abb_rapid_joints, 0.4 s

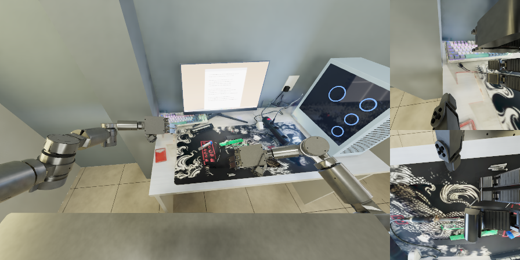R joints -81 73 -111 102 73 -69 98, 402 -276 40, 10 -29 -95, -58 -79 18, 59, tips -60 -58 142, -74 -124 140, -51 -145 139, -6 -90 64. L joints -139 -87 -157 2 -21 -75 -12, 613 196 75, 38 22 -90, 57 -82 4, 89, tips -60 65 141, -78 163 130, -56 190 129, -11 105 32. Torso joints 28. Base. Camera 57 -1 686, 69 -1 -72, 0 -100 1
T_ROB_R: MoveAbsJ [-80.8,72.6,-111.0,102.1,72.7,-69.3,97.5], vmax, fine, tool0;
T_ROB_R: g_MoveTo 58.6;
T_ROB_R: Set_thumb [-60.2,-57.9,142.3];
T_ROB_R: Set_index [-73.6,-123.7,140.4];
T_ROB_R: Set_middle [-51.0,-144.7,139.5];
T_ROB_R: Set_ring [-5.6,-90.0,64.0];
T_ROB_L: MoveAbsJ [-138.9,-86.8,-157.4,2.3,-21.0,-74.7,-11.9], vmax, fine, tool0;
T_ROB_L: g_MoveTo 88.6;
T_ROB_L: Set_thumb [-60.0,64.7,140.6];
T_ROB_L: Set_index [-77.8,163.0,130.3];
T_ROB_L: Set_middle [-56.5,189.9,128.9];
T_ROB_L: Set_ring [-10.9,104.6,32.5];
Set_torso [27.8];
Set_base [0.0,0.0,0.0];

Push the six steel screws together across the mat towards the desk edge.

T_ROB_R: MoveAbsJ [-82.2,71.9,-110.0,103.4,73.1,-69.1,95.8], vmax, fine, tool0;
T_ROB_R: g_MoveTo 61.1;
T_ROB_R: Set_thumb [-60.1,-57.9,142.2];
T_ROB_R: Set_index [-73.6,-123.7,140.3];
T_ROB_R: Set_middle [-50.7,-144.2,139.3];
T_ROB_R: Set_ring [-5.6,-89.9,63.8];
T_ROB_L: g_MoveTo 90.5;
T_ROB_L: Set_thumb [-60.0,65.1,140.4];
T_ROB_L: Set_ring [-11.0,104.6,32.3];
Set_base [-0.1,0.0,0.0];
